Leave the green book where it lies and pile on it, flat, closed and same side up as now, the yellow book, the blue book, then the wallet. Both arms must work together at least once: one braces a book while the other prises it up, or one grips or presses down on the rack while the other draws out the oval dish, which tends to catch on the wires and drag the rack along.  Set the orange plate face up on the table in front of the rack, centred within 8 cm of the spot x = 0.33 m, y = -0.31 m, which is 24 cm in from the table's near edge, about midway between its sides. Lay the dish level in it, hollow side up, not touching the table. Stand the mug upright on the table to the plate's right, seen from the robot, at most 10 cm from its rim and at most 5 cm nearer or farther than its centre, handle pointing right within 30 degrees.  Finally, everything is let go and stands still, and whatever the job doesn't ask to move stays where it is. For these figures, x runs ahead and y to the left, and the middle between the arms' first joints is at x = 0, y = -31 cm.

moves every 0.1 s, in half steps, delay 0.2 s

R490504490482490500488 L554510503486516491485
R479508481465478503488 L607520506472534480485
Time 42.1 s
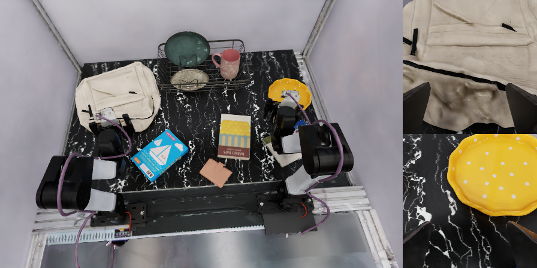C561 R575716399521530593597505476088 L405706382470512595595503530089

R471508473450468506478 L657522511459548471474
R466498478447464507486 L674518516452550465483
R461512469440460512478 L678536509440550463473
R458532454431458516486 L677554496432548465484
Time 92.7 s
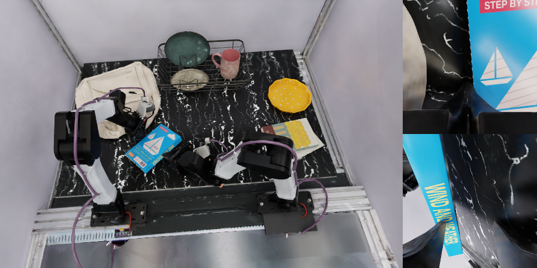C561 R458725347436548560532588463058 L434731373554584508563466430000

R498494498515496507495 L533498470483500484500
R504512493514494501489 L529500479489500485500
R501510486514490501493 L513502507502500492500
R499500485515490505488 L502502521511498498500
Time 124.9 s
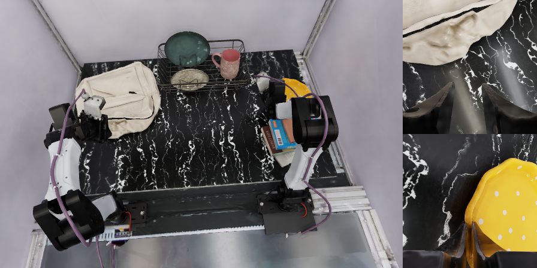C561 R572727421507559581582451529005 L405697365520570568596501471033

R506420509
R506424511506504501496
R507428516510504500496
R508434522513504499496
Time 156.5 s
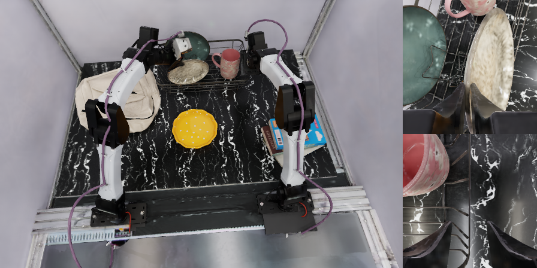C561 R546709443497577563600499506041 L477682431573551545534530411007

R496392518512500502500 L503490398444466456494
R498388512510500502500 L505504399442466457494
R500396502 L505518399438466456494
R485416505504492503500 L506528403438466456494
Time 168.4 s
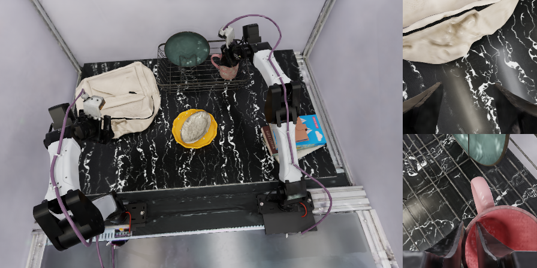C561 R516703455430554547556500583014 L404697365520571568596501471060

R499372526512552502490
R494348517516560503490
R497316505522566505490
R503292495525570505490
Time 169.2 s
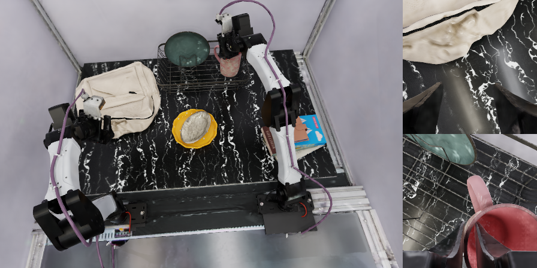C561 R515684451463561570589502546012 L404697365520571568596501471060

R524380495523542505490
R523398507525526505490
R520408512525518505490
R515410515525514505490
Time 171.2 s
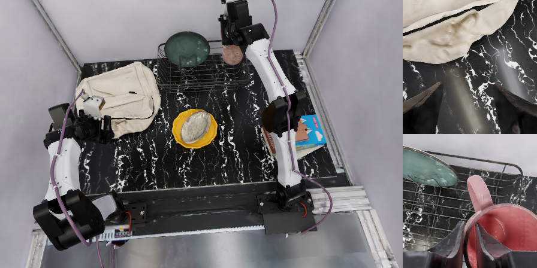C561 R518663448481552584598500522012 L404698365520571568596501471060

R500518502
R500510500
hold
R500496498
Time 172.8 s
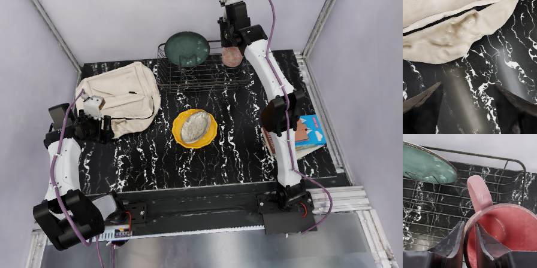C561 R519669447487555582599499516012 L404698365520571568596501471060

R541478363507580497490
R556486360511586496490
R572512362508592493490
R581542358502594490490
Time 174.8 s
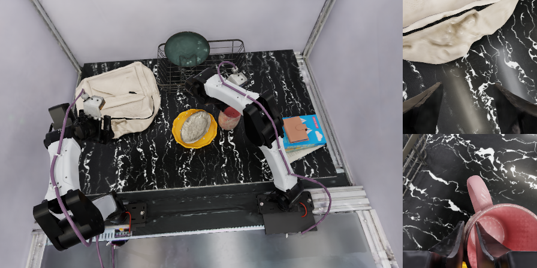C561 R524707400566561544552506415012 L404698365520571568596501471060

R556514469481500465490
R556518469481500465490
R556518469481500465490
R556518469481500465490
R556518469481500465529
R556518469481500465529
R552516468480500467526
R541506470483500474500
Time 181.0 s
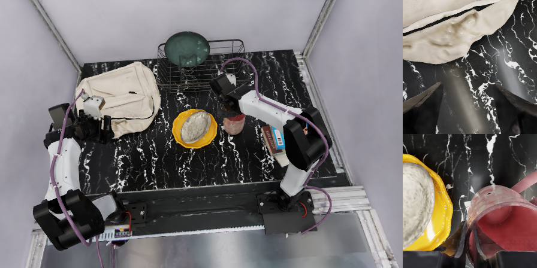C561 R517710388497585553600500506006 L404698365520571568596501471060

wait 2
R502500500500502500495
R502498502500504500495
R507498508500522500495
R512496513500542500495
R517496518500558500495
R523496519500570502495
R529496518502574502495
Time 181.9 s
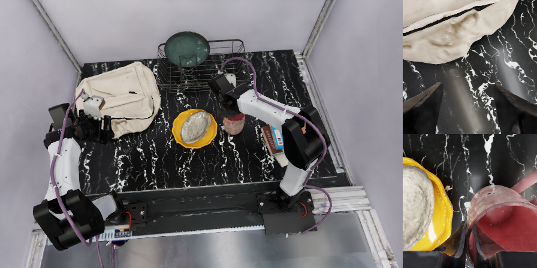C561 R517710389501585552600499499006 L404698365520571568596501471060

R533496517502576500495
R540496515502578500495
R544496513500578498495
R549496510500580498495
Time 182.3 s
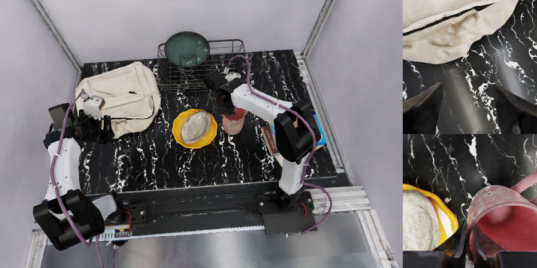C561 R518710392515586549596501471006 L404698365520571568596501471060

R550496504499578496495
R555496501499576496495
R560496498497572495495
R557498493497556493495
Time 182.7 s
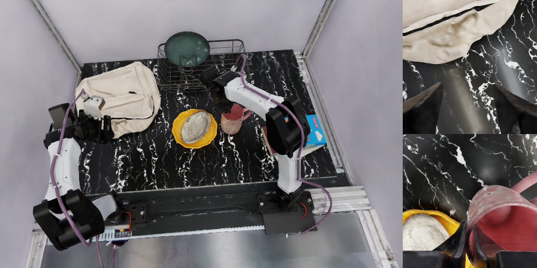C561 R518710394528586544582503443006 L404698365520571568596501471060

R549498490497540493495
R542498486495526493495
R538498485493518492495
R535498487493514492540
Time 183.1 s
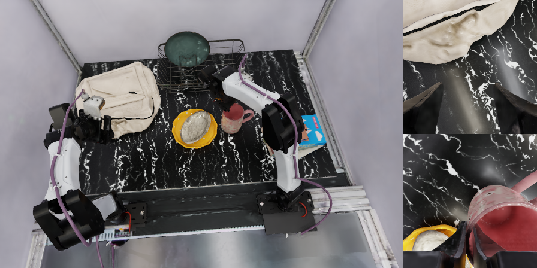C561 R521710396535585538568505427006 L404698365520571568596501471060

R533498487493512492540
R533498489493510492534
R526494493497508495500
R515492497500506498500
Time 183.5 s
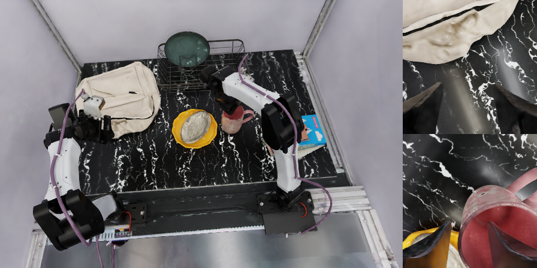C561 R524711394539586534565501424045 L404698365520571568596501471060

R506492501
R500492502
R497492504
R497492504
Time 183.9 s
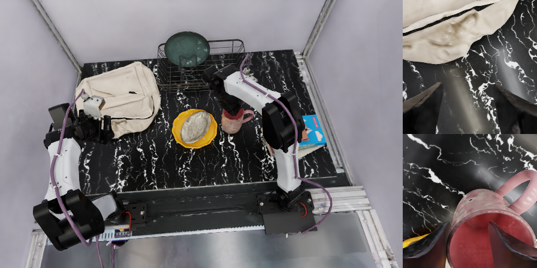C561 R526711394541585532563499422045 L404698365520571568596501471060

R497492504
R495490503
R495466503
R495440503
R498420500502498500500
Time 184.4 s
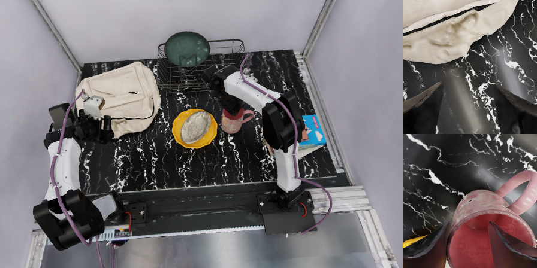C561 R526710394541585532563499422045 L404698365520571568596501471060

R502416492498496500500
R502422480495486497500
R499424473493474494500
R495426466493460492500
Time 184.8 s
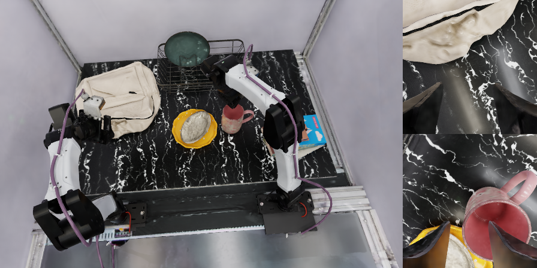C561 R524697396539585536563505422045 L404698365520571568596501471060

R491420463493450494500
R488436469495458497500
R488458477496468499500
R491484484494480499500
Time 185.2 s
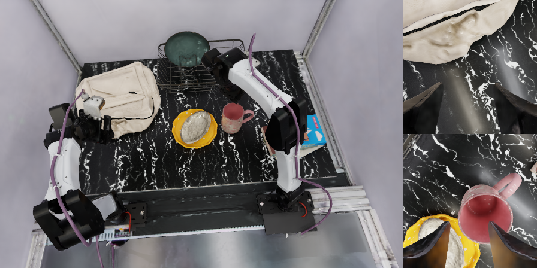C561 R525688394536584540572502431045 L404698365520571568596501471060

R490500488492486498500
R490502488494488501500
R488502489496490501500
R488502491495492503500
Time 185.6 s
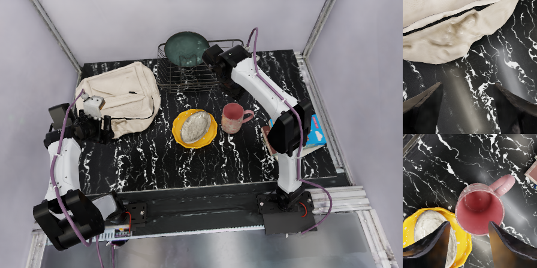C561 R525684393535584542577500436045 L404698365520571568596501471060

R489502494497494504500
R493502496
hold
hold
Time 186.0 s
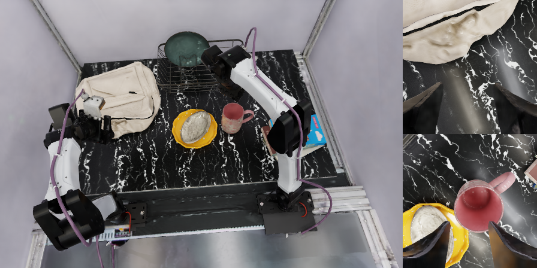C561 R524685392533585541579499439045 L404698365520571568596501471060

hold
hold
hold
hold
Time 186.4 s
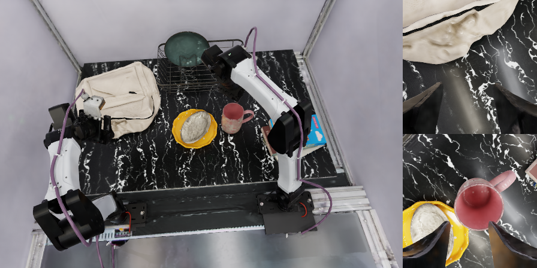C561 R524684391532585541580499440045 L404698365520571568596501471060

hold
hold
hold
hold
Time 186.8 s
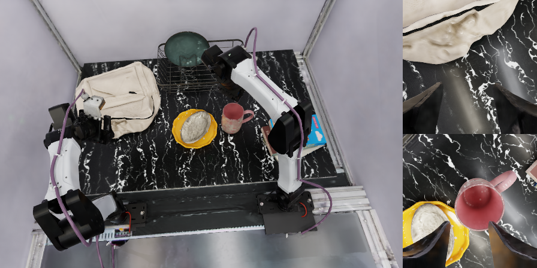C561 R524685391532585542580500440045 L404698365520571568596501471060

hold
hold
hold
hold
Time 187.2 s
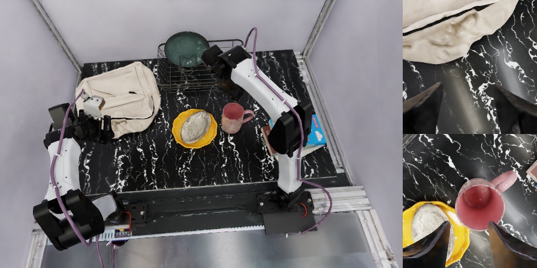C561 R524685391532585542580500440045 L404698365520571568596501471060

hold
hold
hold
hold
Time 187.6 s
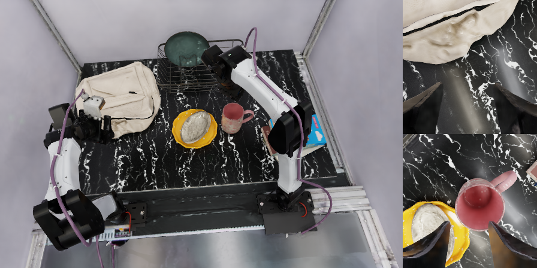C561 R524685391532585542580500440045 L404698365520571568596501471060

hold
hold
hold
hold
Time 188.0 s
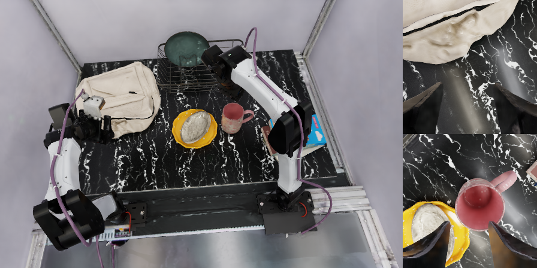C561 R524685391532585542580500440045 L404698365520571568596501471060

done
